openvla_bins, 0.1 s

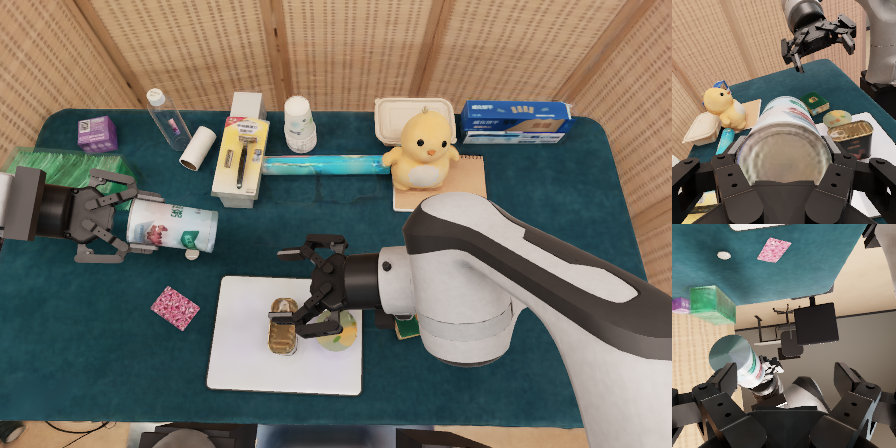R -83 89 594, -95 9 30, -7 88 -47, 85. L -279 -1 623, 93 13 34, -10 99 -12, 63. Camera 856, 1 -37 -93

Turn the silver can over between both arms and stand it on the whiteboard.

127 126 126 129 122 129 255 130 130 126 128 133 126 69
